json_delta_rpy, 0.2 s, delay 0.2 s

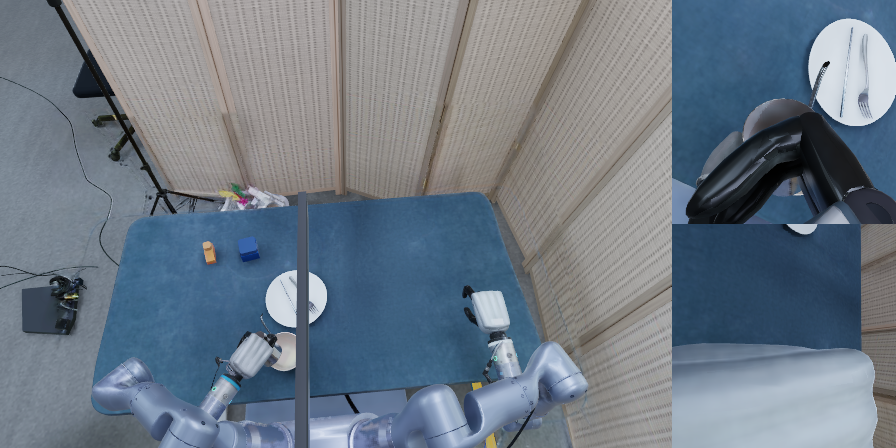R 333 -406 233, 46 47 -75, 83 8 56, 26, tips -13 100 106, -31 124 131, -29 79 78, -42 81 65, -57 77 56. L 279 176 143, 45 -4 -89, 53 -80 30, 64, tips 14 81 126, 30 136 145, 31 72 91, 42 74 73, 59 72 66. Camera -94 -32 1301, 55 -2 -83, -6 -100 -1

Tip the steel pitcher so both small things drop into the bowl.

{"right": {"grip": 0.30}, "left": {"position": {"x": -5.2, "y": -18.9, "z": -3.9}, "rotation": {"roll": -3.9, "pitch": 2.8, "yaw": -0.1}, "grip": 0.17}}
